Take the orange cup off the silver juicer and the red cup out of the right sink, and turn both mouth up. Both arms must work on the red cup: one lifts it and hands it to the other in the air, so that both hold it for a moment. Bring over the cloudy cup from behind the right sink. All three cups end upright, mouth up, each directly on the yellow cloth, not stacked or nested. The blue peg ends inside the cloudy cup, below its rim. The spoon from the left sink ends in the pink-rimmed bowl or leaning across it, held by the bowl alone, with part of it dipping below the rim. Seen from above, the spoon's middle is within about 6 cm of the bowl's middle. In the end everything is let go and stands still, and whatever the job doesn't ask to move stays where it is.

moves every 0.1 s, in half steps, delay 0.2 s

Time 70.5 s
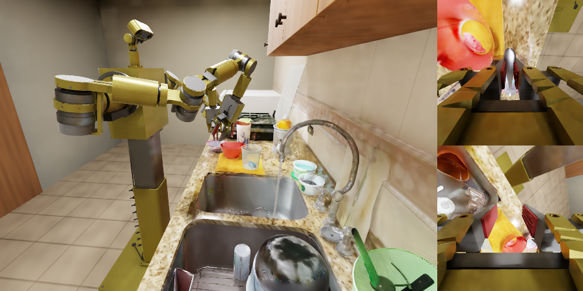C520 R497583500462590522436457564042e478520431 L496608567506597522400505508011e497560611

L498518502498500502490
L500526500e481538496
L500528502500500500504e477546491
L496528498
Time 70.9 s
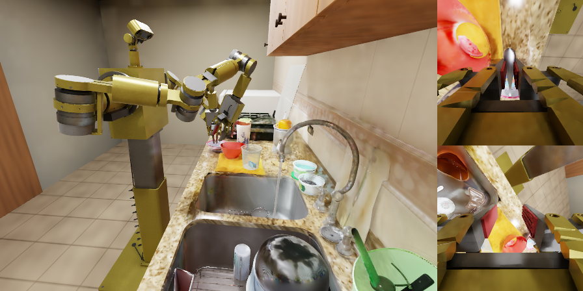C520 R497583500462590522436457564042e478520431 L496613566506598521400504508011e495565611

L496528500
L498520500
L498514502500500500490e483528490
L500512500e480530486
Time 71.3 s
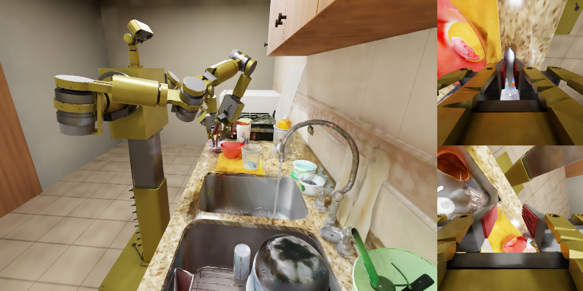C520 R497583500462590522436457564042e478520431 L495618566506598521400504508011e491572611

L496510496500500502504
L498506500
L500504500500500500521
L500502500500500500521e494508497
